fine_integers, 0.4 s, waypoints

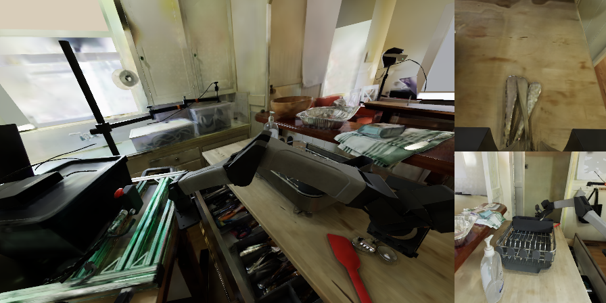R 456 -432 27, 76 -3 -65, 2 -100 6, 26. Camera 3 -467 452, 37 82 -43, 89 -45 -11
45575,-43172,2748,28108,650,12845,2609

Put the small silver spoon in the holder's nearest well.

45749,-43475,1244,27958,776,12878,2588
